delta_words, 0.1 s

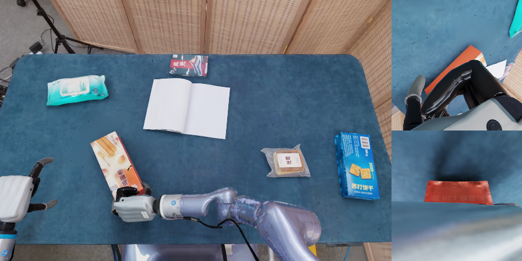R -193 778 110, -26 87 43, -86 -1 -51, 81, tips -32 77 132, -45 145 146, -40 75 88, -58 70 83, -71 71 70. L -389 687 126, 43 78 45, -1 -50 87, 105, tips 6 67 140, 16 161 144, 25 77 92, 37 78 76, 51 81 63. Camera 833, 1 93 38, 100 -1 0

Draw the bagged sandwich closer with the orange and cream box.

R down 5 near 1 tipaway 0 close 45t500500500i500500500 L open 1i500500500
